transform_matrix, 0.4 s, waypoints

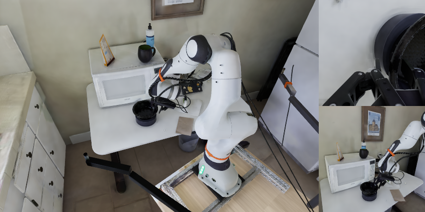R 544 -27 86, 20 24 -95, 61 73 31, 40. Camera -293 542 1059, 60 -42 -68, -58 -82 0
matrix: -0.765 0.610 0.205 0.544 0.644 0.727 0.238 -0.027 -0.004 0.314 -0.950 0.086; gripper: 0.040

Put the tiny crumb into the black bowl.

matrix: -0.769 0.610 0.190 0.526 0.639 0.737 0.221 -0.034 -0.006 0.291 -0.957 0.130
